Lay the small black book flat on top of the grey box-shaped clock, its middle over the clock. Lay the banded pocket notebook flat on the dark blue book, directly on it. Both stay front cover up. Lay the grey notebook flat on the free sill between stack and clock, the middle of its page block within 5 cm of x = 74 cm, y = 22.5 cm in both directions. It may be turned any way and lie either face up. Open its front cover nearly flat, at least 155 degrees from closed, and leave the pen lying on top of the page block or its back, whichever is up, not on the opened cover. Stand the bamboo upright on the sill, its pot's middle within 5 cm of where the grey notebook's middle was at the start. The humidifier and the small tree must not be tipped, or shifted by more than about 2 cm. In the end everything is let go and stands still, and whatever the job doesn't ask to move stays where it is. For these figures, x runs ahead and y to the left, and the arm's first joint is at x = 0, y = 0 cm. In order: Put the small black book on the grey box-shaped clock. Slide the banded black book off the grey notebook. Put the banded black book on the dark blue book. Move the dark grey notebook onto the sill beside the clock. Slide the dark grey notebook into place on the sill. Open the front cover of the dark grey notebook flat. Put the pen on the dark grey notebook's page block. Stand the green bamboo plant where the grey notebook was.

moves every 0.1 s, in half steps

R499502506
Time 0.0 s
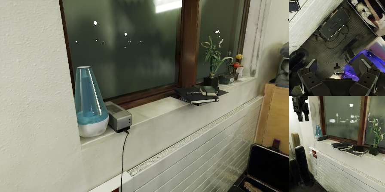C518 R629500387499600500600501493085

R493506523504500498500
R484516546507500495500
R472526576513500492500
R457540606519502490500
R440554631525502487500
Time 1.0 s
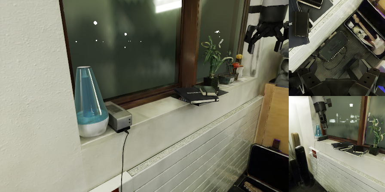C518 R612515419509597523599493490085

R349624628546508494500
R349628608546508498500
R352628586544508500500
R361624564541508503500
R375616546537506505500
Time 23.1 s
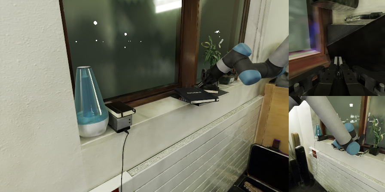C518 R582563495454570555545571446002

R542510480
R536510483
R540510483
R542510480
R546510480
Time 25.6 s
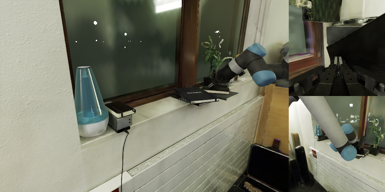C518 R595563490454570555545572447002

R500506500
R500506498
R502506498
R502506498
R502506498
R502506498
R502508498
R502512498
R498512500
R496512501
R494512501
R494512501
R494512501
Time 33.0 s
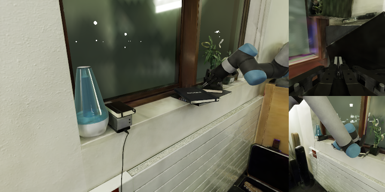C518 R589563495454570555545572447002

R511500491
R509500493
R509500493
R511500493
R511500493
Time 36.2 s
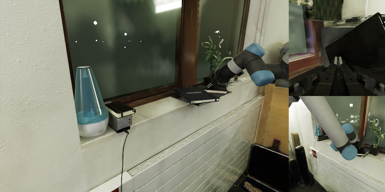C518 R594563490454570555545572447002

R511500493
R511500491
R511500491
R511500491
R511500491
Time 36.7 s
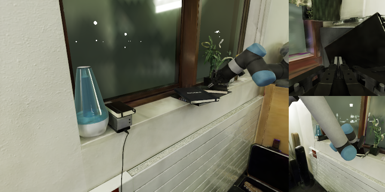C518 R594563489454570555545572447002

R511500493
R509500495
R507500495
R506500497
R506500497
R506500497
R506500497
R506500497
R506500497
R511500493
R517500488
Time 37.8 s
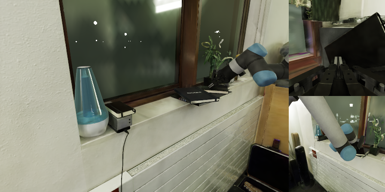C518 R595563489454570555545572447002

R522500481
R525500477
R527500474
R527500474
R523500479
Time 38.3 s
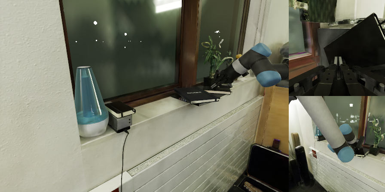C518 R598563486454570555545572447002

R518500484
R516488486
R515476488
R519452463500500500540
R522430437500500500540
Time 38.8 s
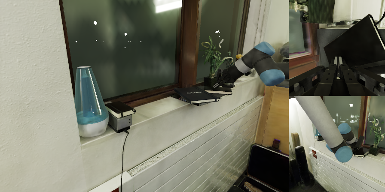C518 R600561483454570555545571446002

R520434437500500500540
R517444445502500500540
R513462462502500500529
R509476479502500500515
R506486487
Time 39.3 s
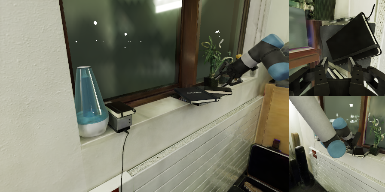C518 R602555476454570555545571446043

R503490494
R504494498
R504494498
R504494499
R502496500
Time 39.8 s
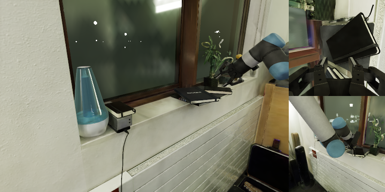C518 R603554476454570555545571446044

hold
hold
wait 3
R509502495505500505492
R519504488509502509492
R528506480516502514492
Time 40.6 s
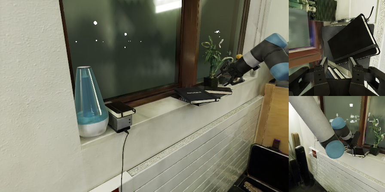C518 R604553475453568557544574448040

R533510478518502516490
R533510478516502514500
R535512475518502516500
R535512475518502516500
R537514473518504518500
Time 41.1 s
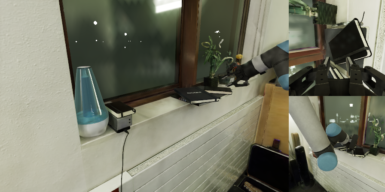C518 R609553472449558564537582456034

R539514473520504518500
R535512475516504516500
R535514475518502518500
R535516475520502518500
R535518473521502520500
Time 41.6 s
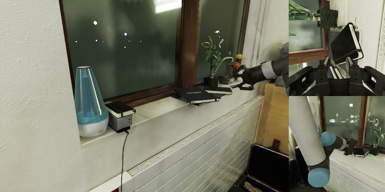C518 R614554469445546570529589465034

R535520473523502519500
R533526476525502521500
R531530476527502523500
R529536478527502525500
R522532483523502519500
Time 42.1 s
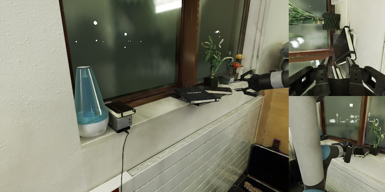C518 R619557465442529576518596477034

R517536488523502519500
R511540491523502519500
R507544493525500521500
R503546496523500519500
R496544502520500518500
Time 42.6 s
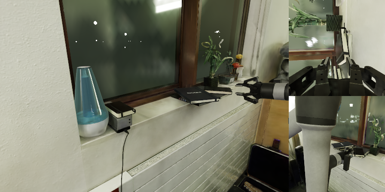C518 R621562464440513579508599490034

R491542511520500518500
R486540518518500516500
R484534518516500514500
R481526523509500509500
R475520527505500505500
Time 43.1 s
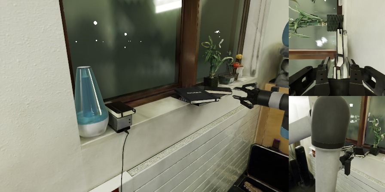C518 R619567467439501580501600499034

R476514529
R477510527
R481508523
R488508516498500502466
R491508509498500502466
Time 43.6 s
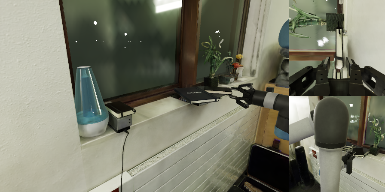C518 R616567470439500580500600500034

R495508505498500500466
R496508502
R498508500498500500481
R498508500498500500483
R498506500498500500483
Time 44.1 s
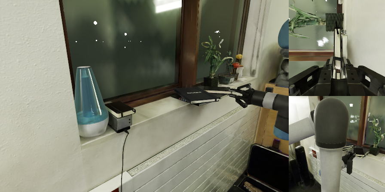C518 R616568471440500580500600500017

R498504500500500500483
hold
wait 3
R504492499
R506486497
R511464493
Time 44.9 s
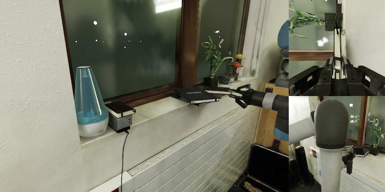C518 R616568470439500580500600500017

R514444486
R520416479
R523398473
R519408477
R516426482
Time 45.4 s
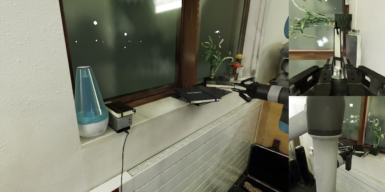C518 R618558468439501580500600499017

R511450489
R507468493
R506480497
R504486499
R504490499
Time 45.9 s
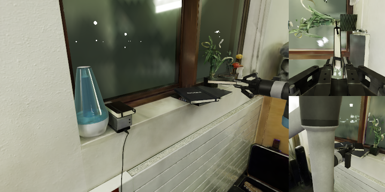C518 R619553466439500580500600500017

R502494500
hold
hold
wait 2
R482504500500492500490
R441510496500476500490
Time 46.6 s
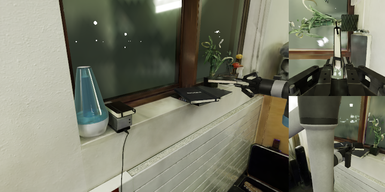C518 R619553466439500579500600500017

R388518488500452500490
R339524472498430500490
R311526456498414500490
R313524445498412500490
R348520447498426500490
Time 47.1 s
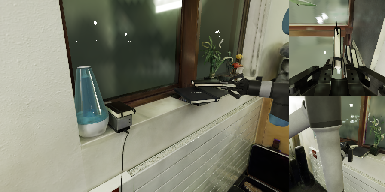C518 R597555462416500554500600500017

R396516459498448500490
R438512472498468500490
R468510484498482500490
R483508492498492500490
R491508495
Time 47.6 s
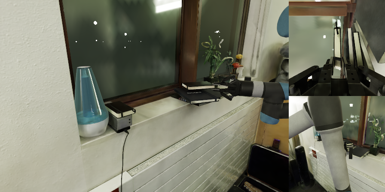C518 R587556458408500538500600500017

R496506497
R496506499
R498504500
hold
hold
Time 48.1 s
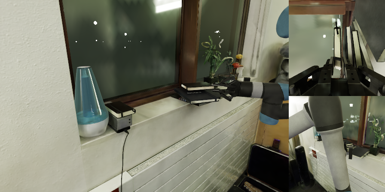C518 R586557458407500538500600499017

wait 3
R498508500
R494516501
R492520501
R490522499
R492520499
R494516499
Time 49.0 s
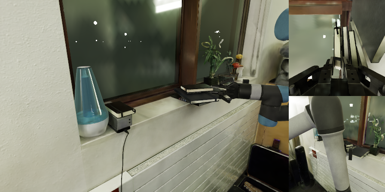C518 R585559458407500538500600499017

R498510498502500500514
R498506498502500500511
R500502500502500500511
R500502500502500500511
R500500500502500500505
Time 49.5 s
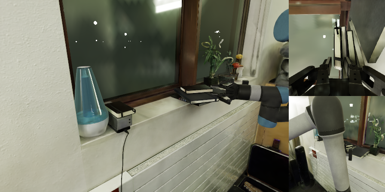C518 R585560458408500538500600500028

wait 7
R511500494
R521500491
R530500486
R538500485
R538500483
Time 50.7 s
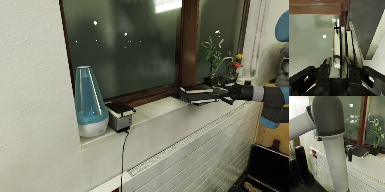C518 R588561457407500538500600500028

R536498485
R552480479
R569462471
R563460474
R552462477
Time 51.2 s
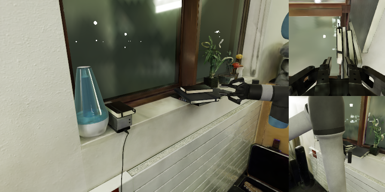C518 R595558454407500538500600500028

R534472485
R519480491
R512486496
R506490499
R504492499
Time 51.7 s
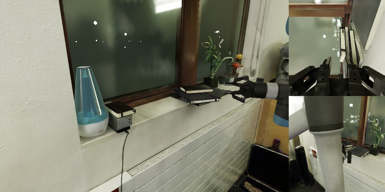C518 R598556452407500538500600500028

R504494499
R502494500
R502496500
hold
hold
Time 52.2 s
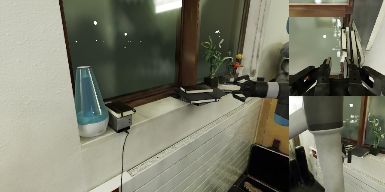C518 R599555452408500538500600500028

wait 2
R506500511498506500500
R525502535494522497500
R555508564489546491500
R588522585484566484500
R617538592479580475500
R628550582478580469500
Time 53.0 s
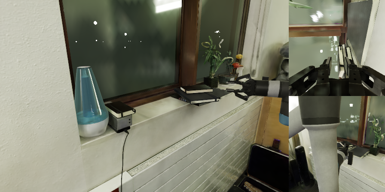C518 R608557462420507559504600494028

R615550560480568470500
R584540538485546478500
R553528519490528485500
R529516508495514491500
R515508504497506494500
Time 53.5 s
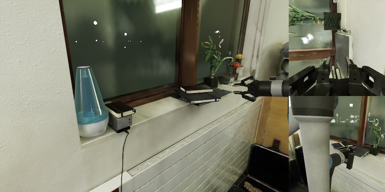C518 R619562467437520575513598485028

R506506501
R504504501
hold
hold
hold
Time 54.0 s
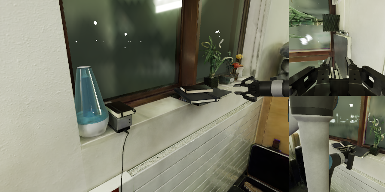C518 R620563468438521576514598484028

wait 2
R498510500505500505500
R496522502511500511500
R495532505516498514500
R495542505518498516500
R496538502516498514500
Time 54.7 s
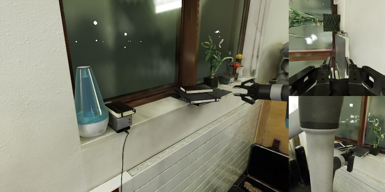C518 R620565468437514576509599490028

R491538509516498514500
R486536514514498512500
R480536521514498512500
R479534521513498510500
R475528525509498509500
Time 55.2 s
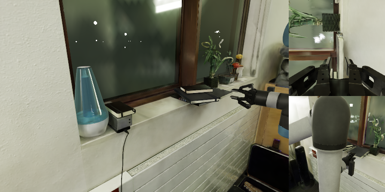C518 R618570471436504576503600498028

R471520528507500505500
R471514528
R470510530
R468510532
R471508528
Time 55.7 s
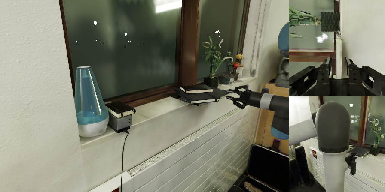C518 R614571476436501577501600500028

R477508523
R480508517
R485508510498498502472
R491508505498498502472
R494508503498498502472
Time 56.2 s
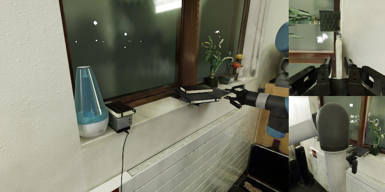C518 R612571478436500577501600500021

R496508501
R496506499498500500486
R496506499498500500489
R498506498498500500489
R498506498500500500489
R498504498
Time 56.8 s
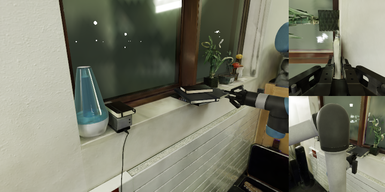C518 R611572478435501576501600500012

hold
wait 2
R507500489
R516500480
R519498475
R526498468
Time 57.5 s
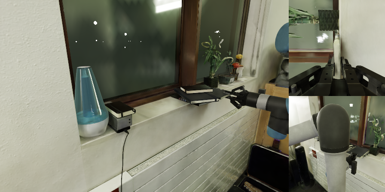C518 R612572477435500576501600500012

R530498466
R532498464
R533496461
R533496461
R533496461
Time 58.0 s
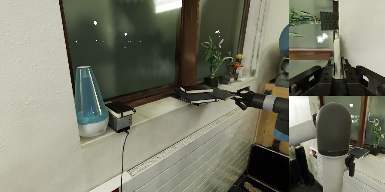C518 R617572471435501576501600500012

R532496464
R532494464
R532494464
R534492463
R534490463
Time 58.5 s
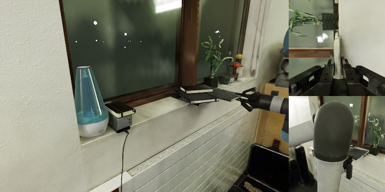C518 R621572466435501576501600500012

R535490461
R535490461
R535490461
R532490464
R532486466
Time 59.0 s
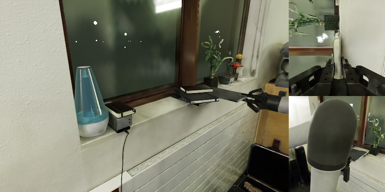C518 R626571460435501576500600500012

R532482468
R532478468
R532474468
R532470470
R532468470
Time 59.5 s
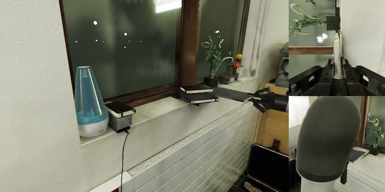C518 R630569455435501576500600499012

R532466470
R531468472
R545438460
R562408446
R565372441
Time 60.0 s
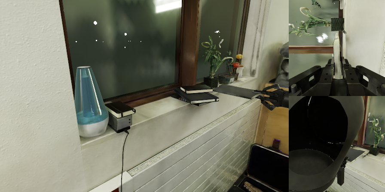C518 R636562450435501576500600499012

R561344440
R544372454
R521360461
R504352465
R493370477
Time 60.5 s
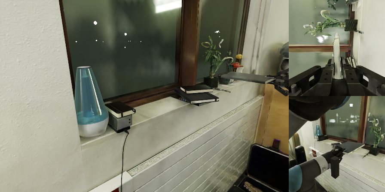C518 R642542443435501576500600499012

R490390483
R491426489
R493454493
R496474497
R498484498
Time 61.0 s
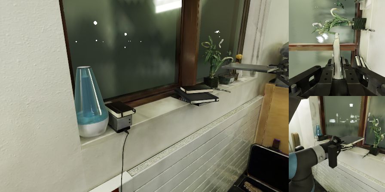C518 R641532442435501576500600499012

R500490498
R500492498
R500496498
hold
hold
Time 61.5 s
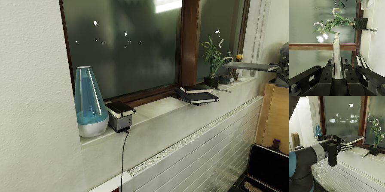C518 R640530441435500576501600500012

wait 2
R498504502
R489506507
R474512515
R455518524498502502490
R434526533
R410532538
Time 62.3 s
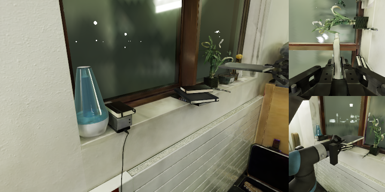C518 R636532444436500577501600500012

R386538539
R361544536498502502490
R338550529498504500490
R319554519
R301558504498504500490
